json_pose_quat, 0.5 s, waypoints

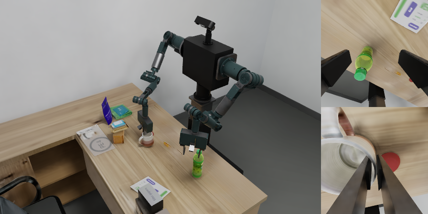R 469 -68 83, -2 -11 -99, -9 -99 11, 7. L 437 407 236, 4 -2 -100, 64 -77 4, 80. Camera 1261 1296 1383, -46 -68 -56, -83 56 0
{"right": {"position": [0.469, -0.068, 0.083], "rotation": [0.056, 0.997, -0.047, -0.006], "gripper": 0.007}, "left": {"position": [0.437, 0.407, 0.236], "rotation": [0.017, 0.939, 0.342, 0.014], "gripper": 0.080}}

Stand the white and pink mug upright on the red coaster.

{"right": {"position": [0.413, -0.153, 0.100], "rotation": [0.051, 0.998, -0.047, -0.004], "gripper": 0.000}, "left": {"position": [0.437, 0.406, 0.236]}}
